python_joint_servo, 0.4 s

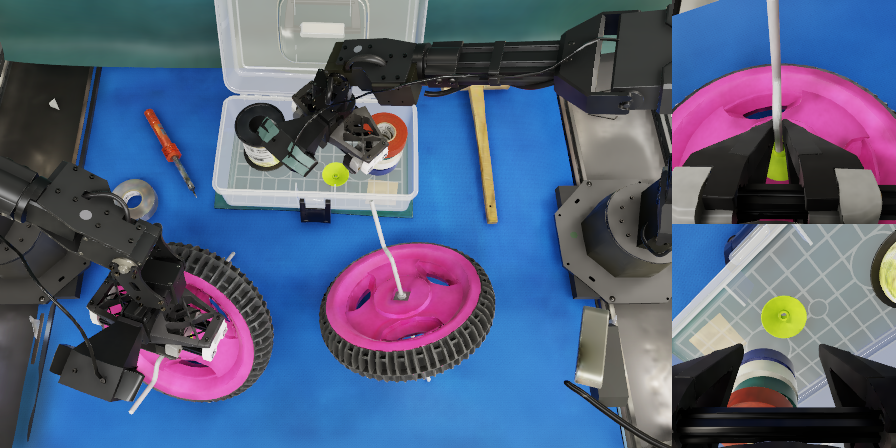R joints -16 24 -4 3 67 -62, 120 -20 88, -5 5 -100, 70 71 0, 56. L joints -21 -3 28 -24 64 97, -185 196 136, -37 11 -92, 30 95 -1, 2. Camera -266 -23 805, 35 1 -93, 0 -100 -1
right.servo_j([-0.283, 0.426, -0.063, 0.060, 1.170, -1.085])
right.gripper.move(0.056)
left.servo_j([-0.364, -0.058, 0.488, -0.412, 1.118, 1.696])
left.gripper.move(0.002)

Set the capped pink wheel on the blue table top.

right.gripper.move(0.058)
left.servo_j([-0.365, -0.048, 0.493, -0.448, 1.103, 1.706])
left.gripper.move(0.000)
